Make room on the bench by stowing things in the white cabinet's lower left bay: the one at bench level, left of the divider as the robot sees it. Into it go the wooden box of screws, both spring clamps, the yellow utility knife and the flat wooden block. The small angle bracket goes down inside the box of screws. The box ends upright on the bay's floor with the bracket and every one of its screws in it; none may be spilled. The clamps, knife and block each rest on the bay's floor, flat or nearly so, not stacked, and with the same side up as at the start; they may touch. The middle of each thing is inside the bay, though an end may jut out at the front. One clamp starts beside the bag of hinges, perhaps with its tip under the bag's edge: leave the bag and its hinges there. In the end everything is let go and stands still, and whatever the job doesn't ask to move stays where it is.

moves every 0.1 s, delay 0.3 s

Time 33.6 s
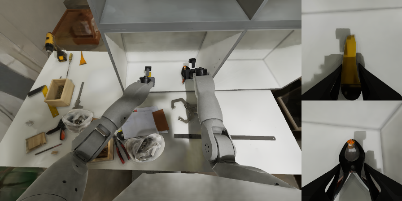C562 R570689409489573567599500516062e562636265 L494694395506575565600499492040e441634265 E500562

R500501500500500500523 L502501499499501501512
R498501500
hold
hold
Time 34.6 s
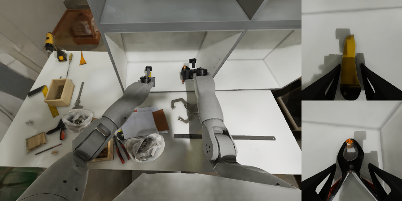C562 R570689409489573567599500516086e563636265 L495694395506576565600500491051e441634265 E500562

R502491461501497499500 L489489461498506500500
R505504456500497500500 L487500459497506501500
R505509455499497500500 L489500459497506501500
R505506457500497500500 L492497460497506500500e463495481
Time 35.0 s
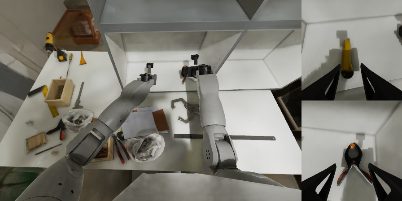C562 R569676403487571569598500518086e564640257 L497681388510575565599499487051e435635260 E500562

R504501460501497499500 L492495461498506500500e461491484
R502500461501497500500 L488495463498506501500
R502502460501496500500 L484491467499505501500
R503503459500497500500 L486495463497506500500
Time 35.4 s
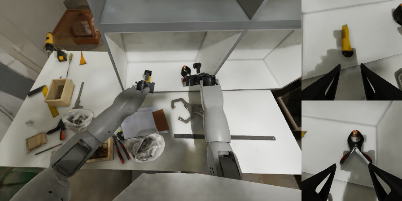C562 R570678387485571569597500522086e568646242 L495682372515579560597499477051e423635251 E500562

R503502459501497500500 L487496462497507500500e460482486
R503501460501496500500 L482496464497506501500e456476489
R504501460501496500500 L476494467498506502500
R507501460500497500500 L473488474500505501500
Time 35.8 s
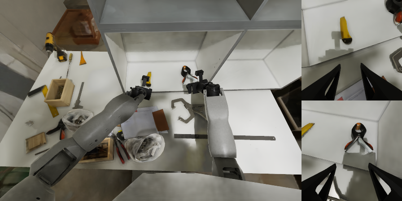C562 R571678373481570569596500527086e571650227 L490680358519580557595499470051e410632244 E500562

R509499461500496500500 L471491474500506501539
R510499461500496500500 L470496472499506501539e459467487
R514498462501496499500 L468498472498505501525e459463489
R518498464500496499500 L464494478499505501506
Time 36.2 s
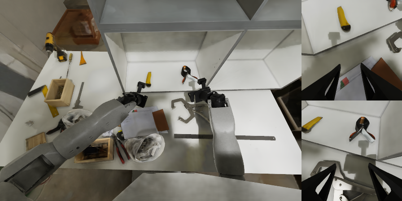C562 R572678358477569569595500532086e576651213 L483677346523582553592499461058e395623239 E500562

R520498465499495499500e517494469 L461488487501504501500
R524497468500496499500e517493472 L461490488501504502500
R526495472500496499500 L462494486500504501500
R527496473498495499500 L461495487500504501500
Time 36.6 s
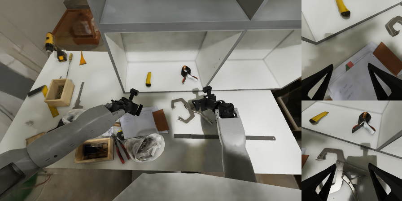C562 R577678344472568567593501538086e582650200 L472678334527583548589498454089e381612234 E500562

R530494476498495498500 L460496488500503501500
R530493481499496498500 L460495489500503501500
R524495484499496499500 L461495489500503501500
R520496485499497499500 L460495490500503501500
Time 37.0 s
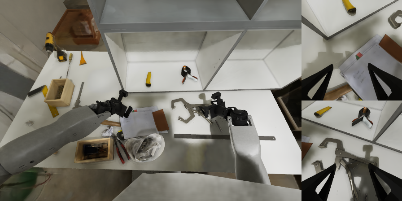C562 R587676333468569565590501543086e591647191 L458675331529583547586499449089e371599229 E500562

R518496486499497499500 L461496489500504501500
R517496487 L460496488500504501500
R517496489499497499500 L460497488500503502500
R510497493 L459498488500503502500
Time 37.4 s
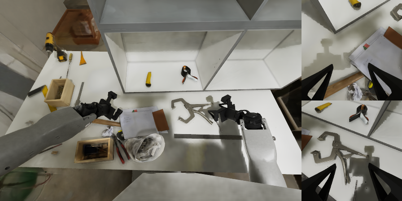C562 R597675328466570562588500547086e599644187 L445673327532583546583499444089e364587224 E500562

R504498497e499499499 L461498488499504501500
Re494501500 L461498488499503501500
R497499500 L459498489500503502500
R498498500 L460498488500504501500
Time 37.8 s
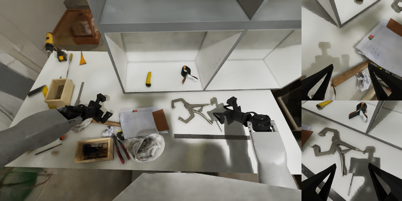C562 R602674324465571561586500550086e604642184 L431672322534583544580499440089e359575219 E500562

R499498500 L461498487500503501500
R499498501 L461498487500503502500
R500498501 L461498486500504502500
L462499486500504501500
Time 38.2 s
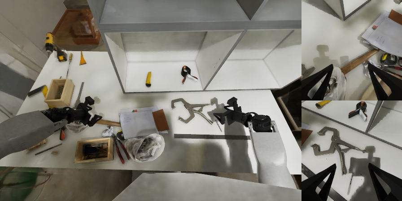C562 R603674324465572560587500550086e603642184 L417672318536583542577499436089e356564216 E500562

L461499487500503501500
L461500487500503502500
L462499487500504502500
L463499486500504501500
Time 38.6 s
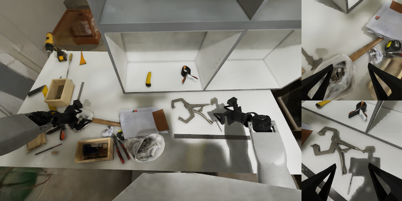C562 R603674324465572560587500550086e603642184 L403672313537583540573500432089e354556213 E500562

Re494501500 L463499486500504501500
Re494501500 L463500486500503501500
L463500486500503501500
L463500486501504501500
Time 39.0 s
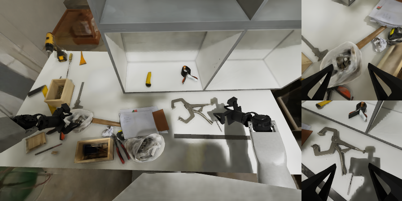C562 R602674324465572560586500550086e603642184 L389672308539584539569501428089e354549211 E500562

L463500486501504502500
L463500486500504501500
L464500486500504501500
L463500487500504501500
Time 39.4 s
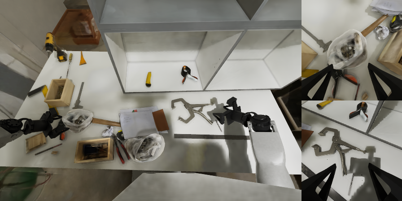C562 R602674324465571560586500550086e601643185 L375673303540584537565503424089e354546210 E500562

L464500486500504501500
L464501486500503501500
L465502486500503501500
Re494501500 L465505486500504501500
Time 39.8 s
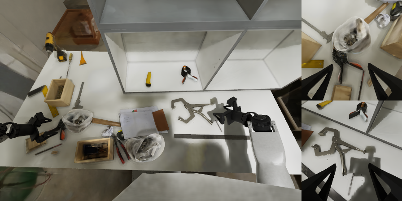C562 R602674324465571560586500550086e601643185 L361673297542584535560504420089e354544209 E500562

Re493501500 L465508487501504501500
R498499500 L467511487500503500500
L472517486499503500500
L474520489
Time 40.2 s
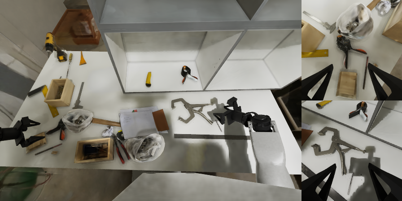C562 R602674324465572560586500550086e601643185 L345673292541585534556506417089e354545209 E500562

L479519491500502500500
L486515492
L492515495
L495514497
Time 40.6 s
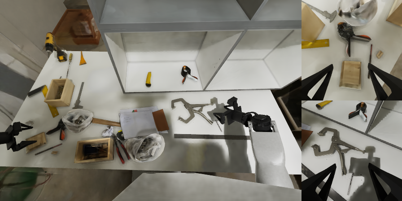C562 R602674324465571561587500550086e600643185 L333679288542585532553506416089e354553210 E500562

L497514498500501499500
L500512499
Re494501501 L499509500
Re493501501 L499507500
